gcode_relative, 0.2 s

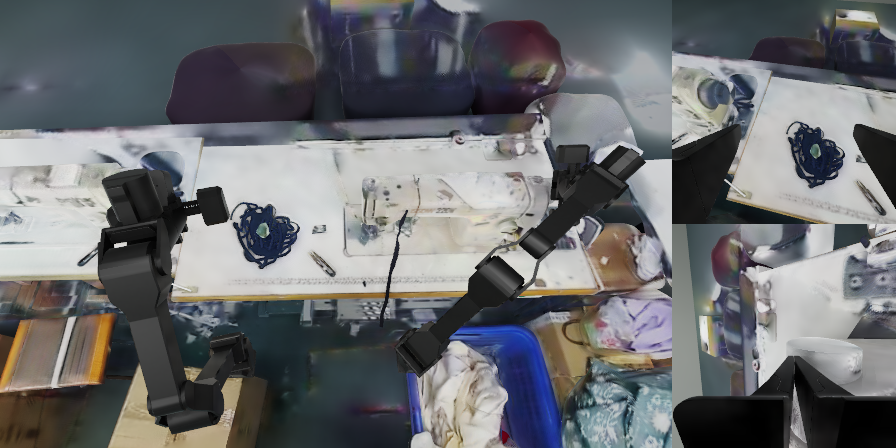R 383 -588 218, 66 -19 -73, -74 -1 -67, 0. L 244 254 405, 79 15 -59, 19 -98 0, 86. Camera -118 -40 973, 47 1 -88, -2 -100 -2

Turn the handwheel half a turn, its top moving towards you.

T1 G91 G1 X-8.0 Y0.1 Z0.2 A-0.1 B-0.1 C0.0 S0.0
